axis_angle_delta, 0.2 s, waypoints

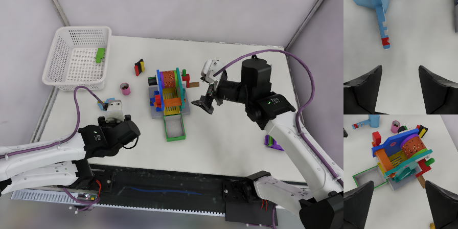R 274 -83 256, 38 85 -36, 92 -30 26, 85. L 184 198 74, 74 14 -65, 17 -98 -1, 59. Camera -122 -14 829, 46 2 -89, 7 -100 1

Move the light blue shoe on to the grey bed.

right position: -0.1 0.0 -0.4; rotation: -0.33 0.83 0.45 0.8; gripper: 8.5
left position: 1.4 2.5 1.2; rotation: 0.16 -0.68 0.71 15.3; gripper: 5.9
